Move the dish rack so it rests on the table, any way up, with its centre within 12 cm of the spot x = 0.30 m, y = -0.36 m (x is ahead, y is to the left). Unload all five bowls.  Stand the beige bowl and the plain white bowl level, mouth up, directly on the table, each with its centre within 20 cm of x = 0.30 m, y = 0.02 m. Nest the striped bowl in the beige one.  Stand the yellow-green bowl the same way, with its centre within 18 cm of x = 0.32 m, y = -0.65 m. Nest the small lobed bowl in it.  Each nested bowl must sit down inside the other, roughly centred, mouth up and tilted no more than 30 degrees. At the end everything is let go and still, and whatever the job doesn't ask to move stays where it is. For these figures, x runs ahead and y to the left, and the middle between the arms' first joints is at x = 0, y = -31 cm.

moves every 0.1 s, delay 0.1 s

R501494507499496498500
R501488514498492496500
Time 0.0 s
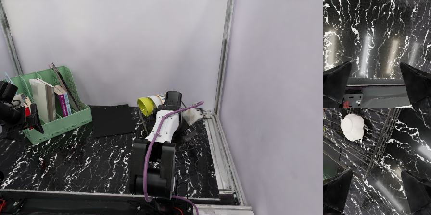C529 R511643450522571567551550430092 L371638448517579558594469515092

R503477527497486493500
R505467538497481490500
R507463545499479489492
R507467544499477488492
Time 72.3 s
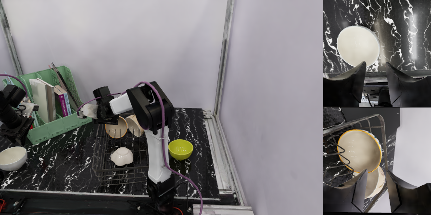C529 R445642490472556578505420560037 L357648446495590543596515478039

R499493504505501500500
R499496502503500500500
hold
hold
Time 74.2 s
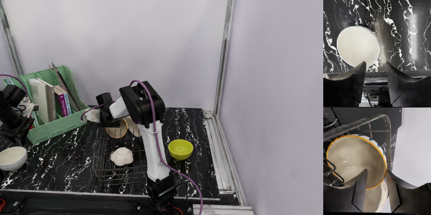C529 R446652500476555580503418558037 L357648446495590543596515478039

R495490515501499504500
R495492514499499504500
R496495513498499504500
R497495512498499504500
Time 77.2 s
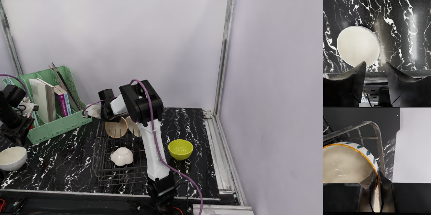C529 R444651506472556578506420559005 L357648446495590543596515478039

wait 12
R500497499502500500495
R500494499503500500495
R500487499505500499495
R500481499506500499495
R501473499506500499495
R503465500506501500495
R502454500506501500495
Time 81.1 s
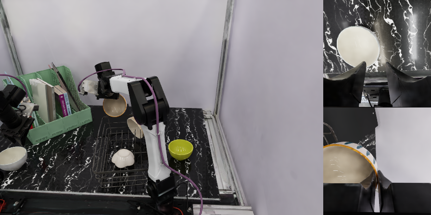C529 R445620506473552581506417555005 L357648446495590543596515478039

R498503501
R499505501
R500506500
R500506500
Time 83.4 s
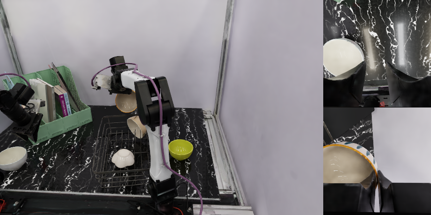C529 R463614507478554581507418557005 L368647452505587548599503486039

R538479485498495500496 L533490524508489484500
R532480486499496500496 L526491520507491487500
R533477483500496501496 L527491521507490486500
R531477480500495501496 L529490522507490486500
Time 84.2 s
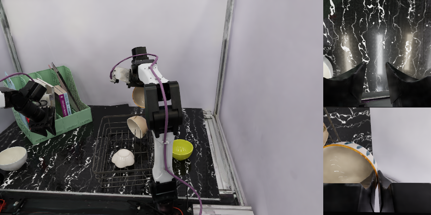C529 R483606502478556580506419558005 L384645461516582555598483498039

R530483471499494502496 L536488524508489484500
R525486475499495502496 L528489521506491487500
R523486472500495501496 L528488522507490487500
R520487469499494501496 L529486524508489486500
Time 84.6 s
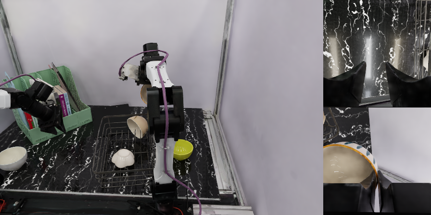C529 R493601496478555580507419558005 L393645464522578558596471502039

R524486465499494502496 L535485526508488484500
R519489470499495502496 L527487522507490487500
R517488467500495502496 L526487523507489486500
R513488464500493502496 L528486523508488486500
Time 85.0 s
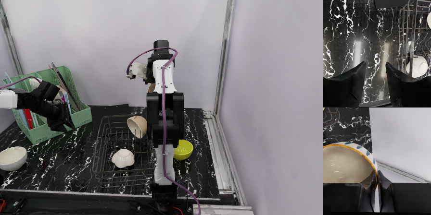C529 R502596489479555581507419558005 L403643469527574562591459508039

R517488459500493503496 L535485525508487484500
R513490465501494503496 L527487521507490487500
R508490463501494503496 L526486523508489486500
R503492461501493503496 L526484523508488485500
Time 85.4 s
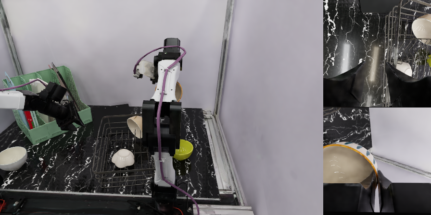C529 R509591479479553582508417555005 L412643472531569566585449512039

R506493456500493503496 L533485525508487484500
R505496464500494503496 L527487520507490487500
R496501475499493503496 L529485522508489484500
R488505488498492503496 L532483523509487482500
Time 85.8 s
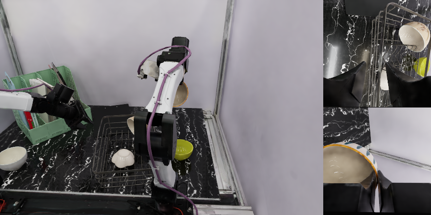C529 R514587469480551584508416553005 L421642475534563570578440516039

R488507494498493504496 L532484523508488483500
R490506496498494503496 L538486522508488481500
R491505496499494503496 L538485524509486478500
R491505497499495503496 L531483522509487480500
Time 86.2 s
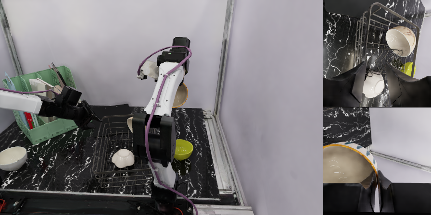C529 R512588468476552582507416554005 L432642479537556574568429520039

R494504497499496502496 L535484521509487478500
R496504498 L536482522509486477500
R499505498 L530481520509488480500
R501504499 L529484517508488480500
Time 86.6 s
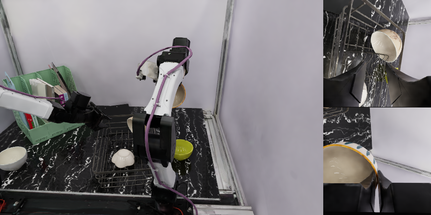C529 R510588468471551581506417555005 L443643482539547579554419522039

R502503499 L524485516508488480500
L523484516508488480500
L518486513507491483500
L514486511506491485500
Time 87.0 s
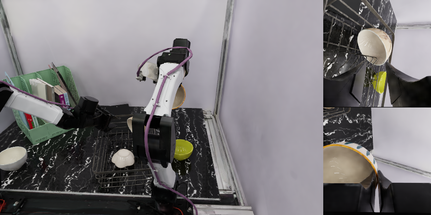C529 R510589468471552581506417555005 L451644483540539583541412522039

L511484511506492486500
L511486510506492487500
L510489508505493488500
L509491507504493489500
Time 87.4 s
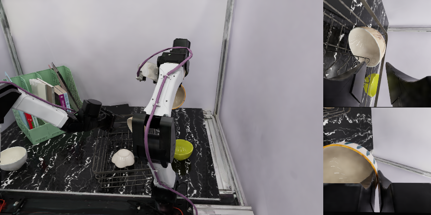C529 R510589468472552581506417555005 L454643484540534585532408521039

L508490507504494489500
L508489507504494490500
L506489507504495491500
L503490506503495493500
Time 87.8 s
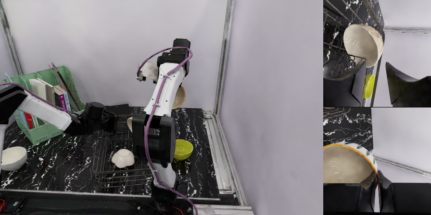C529 R510589468472552581506417555005 L457644485540531587526406521039

L500490506503495494500
L499490505503496496500
L499491505503496496500
L499492504502497497500
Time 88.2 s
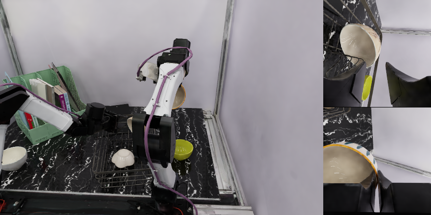C529 R510589468472552581506417555005 L457643485539528588523405520039

L500494503502497497500
L499496502
L500498501
hold
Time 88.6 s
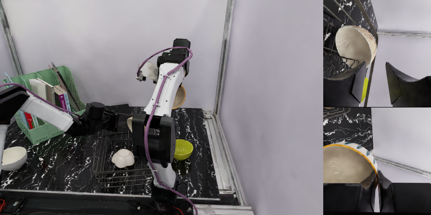C529 R510589468472552581506417555005 L457641486538525589520404519039

hold
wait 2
L502502503500499501500
L504503506502496501500
L508506511503493500500
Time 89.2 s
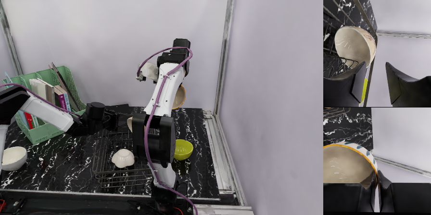C529 R510589468472552581506417555005 L458641487537525590519404519039

L511509514504491500500
L512508516503492500500
L511505517503494500500
L510501517502496500500
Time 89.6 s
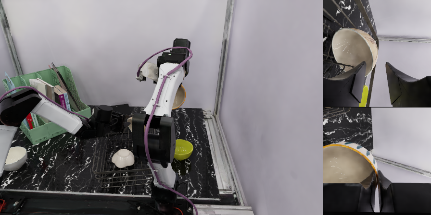C529 R510589468472552581506417555005 L463644490531523592519403517039

L508500516
L506502513
L504506510500499500500
L503508508501499500500
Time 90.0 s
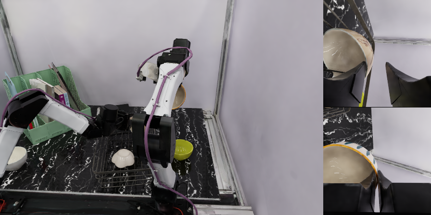C529 R510589468472552581506417555005 L467644494530520593516402516039

L502508508
L501506508502499500500
L501503509503499498500
L501502509505499497500
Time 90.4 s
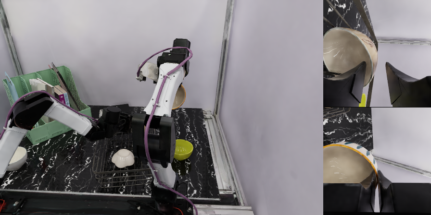C529 R510589468472552581506417555005 L469647495530519594515402515039

L500501508504500498500
L498501507
L497498506
L496496505
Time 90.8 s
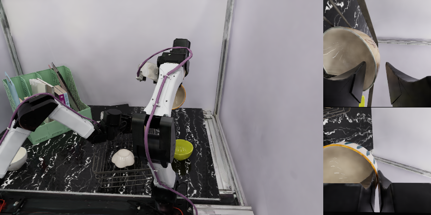C529 R510589468472552581506417555005 L470648496530516594512402513039

L496498505
L496499505
L496500505
L497500503
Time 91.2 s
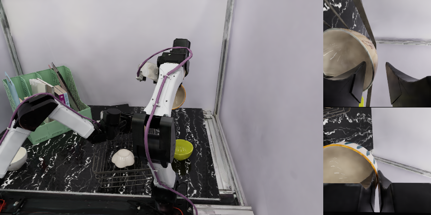C529 R510589468472552581506417555005 L470647497530515594512401512039

hold
hold
L502499498
L502499498
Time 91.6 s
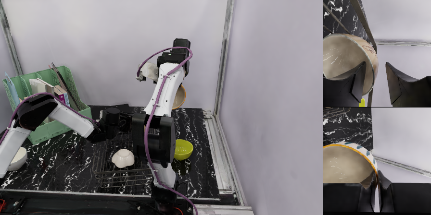C529 R510589468472552581506417555005 L469647498529515594513402511039

L501499499
hold
hold
hold
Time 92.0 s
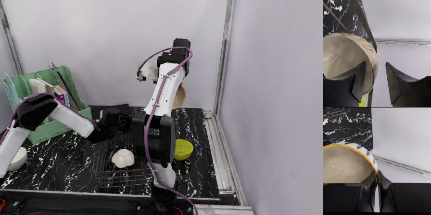C529 R510589468472552581506417555005 L469647497530515594513402512039

hold
L500499499500499499495
L500499499500499499495
L500499499500500499491
L500499499500500499491
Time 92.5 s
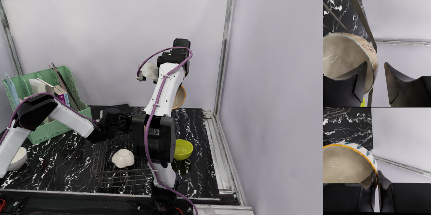C529 R510589468472552581506417555005 L469647497530515594513402512034

L500499499500500499491
L500499499500499499491
L500499500500499499491
L500499500500499499491
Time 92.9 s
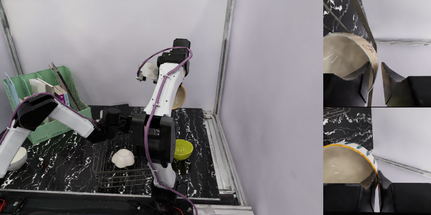C529 R510589468472552581506417555005 L469647497530515594513402512020

L499499501500499500491
L499499501500499500493
L499499501500499500494
L499499500500500500495
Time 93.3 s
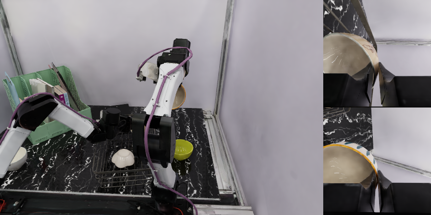C529 R510589468472552581506417555005 L469647498529515594513402512011

L500500500500500500495
L500500500500500500495
L501500499500501500495
L500500500500501500506
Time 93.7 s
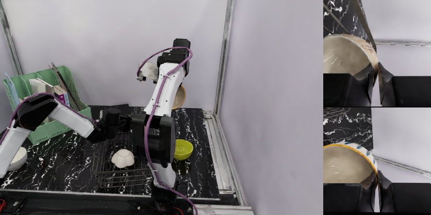C529 R510589468472552581506417555005 L469647498529515594513401512010

hold
hold
L502500499
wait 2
L501497499501498499490
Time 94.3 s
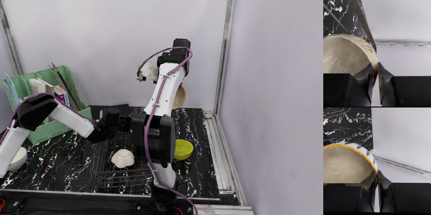C529 R510589468472552581506417555005 L469647498529515594513401512010

L500494500502496498491
L498488502504492497491
L496483503506489495491
L496477503509486493492
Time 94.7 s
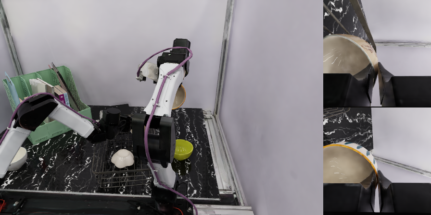C529 R510589468472552581506417555005 L468647498527514595512401511009

L496471504511485491493
L497465505512487490494
L498459505512490489494
L498449506511492490495
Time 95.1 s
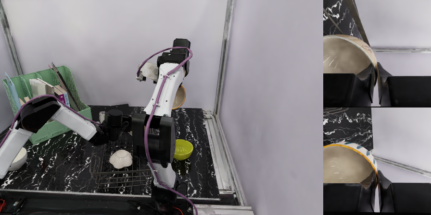C529 R510589468472552581506417555005 L468644498519509598509401507006

L499445505510494491496
L499438503508496492496
L499430502507497492496
L498436500506497493496
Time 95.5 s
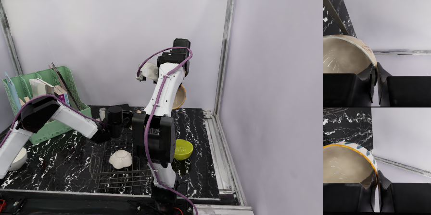C529 R510589468472552581506417555005 L469638499516504599507400503006

L496440500506497493496
L495449499505497493496
L496460499504497494496
L496465499504498494496
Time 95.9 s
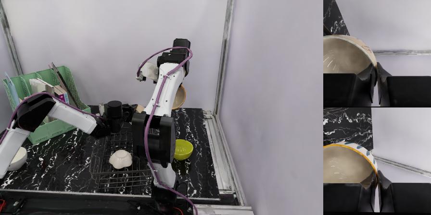C529 R510589468472552581506417555005 L469632499515503599506400502006

L497464499504498494496
L497464499505498493496
L498468499504499494496
L499480499503499496496
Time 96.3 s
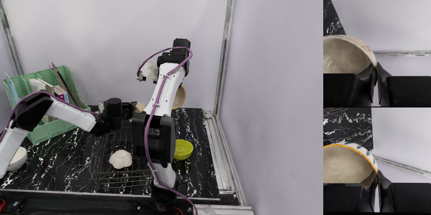C529 R510589468472552581506417555005 L468626499514500599503400500006

L500495500
L501507500
L502511501
L502510501
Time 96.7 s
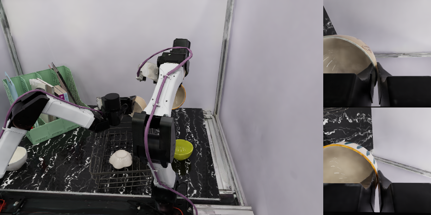C529 R510589468472552581506417555005 L467620499513497599499400497006

L502510501
L502511501
L502511501
L502512501
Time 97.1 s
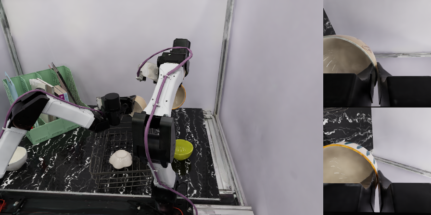C529 R510589468472552581506417555005 L467619499513497599498400497006

L502512501
L501512501
L501510500
L500507500
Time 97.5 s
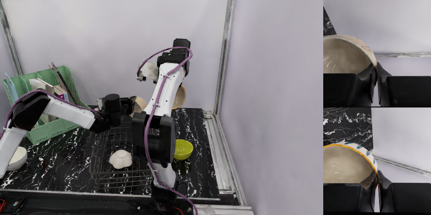C529 R510589468472552581506417555005 L468621499513497599499400497006

L499504500
L499502500
L499503500
L499502500
L493498500497501505496
L488492500495502508496
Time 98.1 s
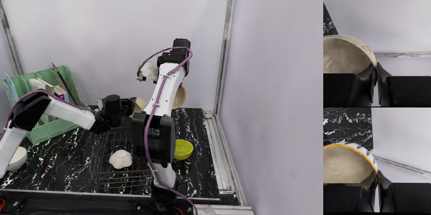C529 R510589468472552581506417555005 L468622499513498599500400498006

L477487497491504515496
L466474494488505518496
L453463492487505519496
L446461491486504519496
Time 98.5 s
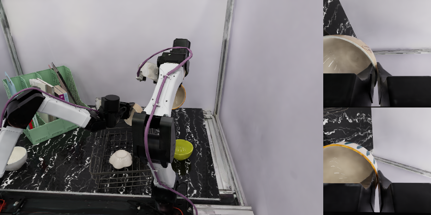C529 R510589468472552581506417555005 L463624497517511598518402508006

L445477487484504521496
L447498483482505523496
L460513484484504521496
L460521482483504521496
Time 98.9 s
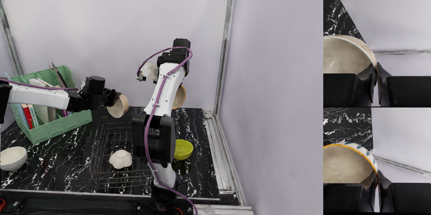C529 R510589468472552581506417555005 L449616495518525595533407518006

L458519480483503521496
L460511482486502517496
L455505480486501517496
L452504479486501516496
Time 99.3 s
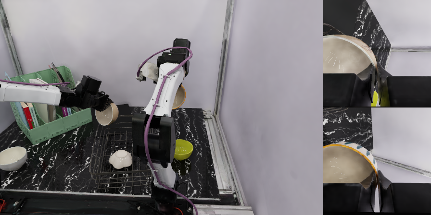C529 R510589468472552581506417555005 L442623492515539591548417528006

L457506480487501515496
L455510478486501516496
L453515476484502518496
L457515477485502517496
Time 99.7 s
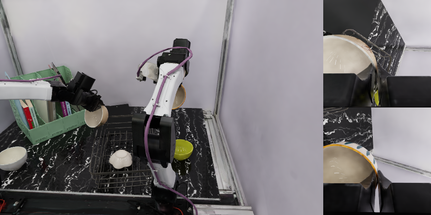C529 R510589468472552581506417555005 L432625488512551585558427536006

L455518474484501518496
L454519472483501518496
L459516474485501516496
L456519472484501517496
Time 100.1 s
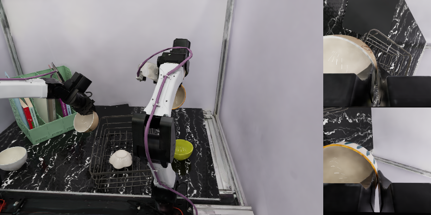C529 R510589468472552581506417555005 L424631483506563577568441543006

L454521471482501518496
L459517473485501516496
L458520471482501518496
L457523469481502519496
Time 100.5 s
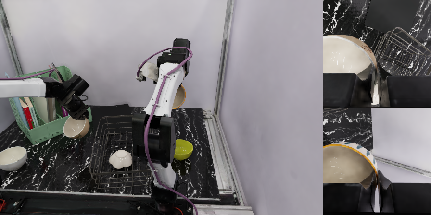C529 R510589468472552581506417555005 L415638478498574567576457549006

L462519473483502516496
L461523471481502518496
L460530468478502520496
L465526471481501518496
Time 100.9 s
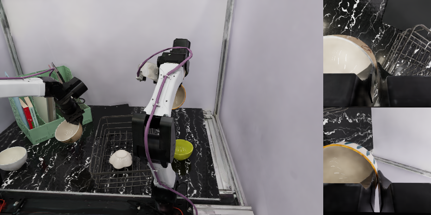C529 R510589468472552581506417555005 L409643473492581558580471552006

L463534469478501520496
L461538467476502522496
L465531471479501519496
L463535469478502520496
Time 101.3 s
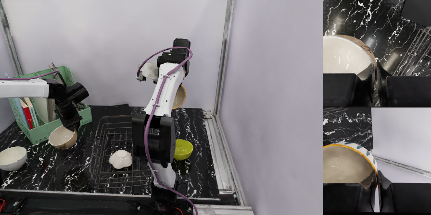C529 R510589468472552581506417555005 L404651469483587547584488554006

L464535469478501519496
L466530471480501518496
L469530474483501516496
L472527477486501513496
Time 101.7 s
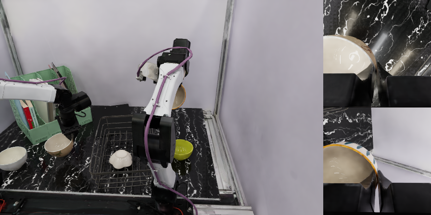C529 R510589468472552581506417555005 L401661466475590537585501553006

L475519480489501511496
L478518485491500510496
L481517488493500509496
L481516488493500509496
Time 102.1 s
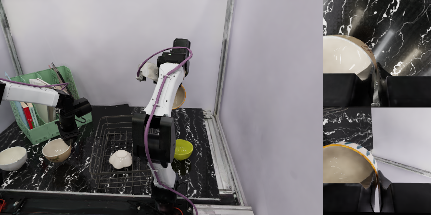C529 R510589468472552581506417555005 L399666464473590534585505553006

L480515487493500509496
L480513487493500509496
L480511487493500509496
L480512487493500509496
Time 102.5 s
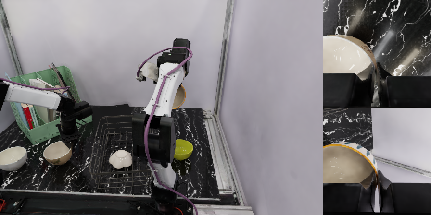C529 R510589468472552581506417555005 L399669464473590534585505553006

L480513487493500509496
L479512486493500509496
L479509486493500509496
L479507486493500509496
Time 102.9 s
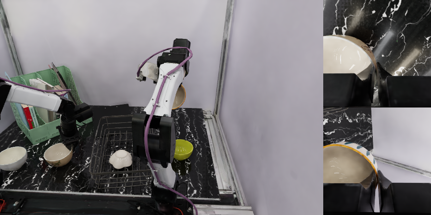C529 R510589468472552581506417555005 L399671464474590534585505552006

L479507486493500509496
L479507486493499509496
L479507487493499509496
L480507486493499509496
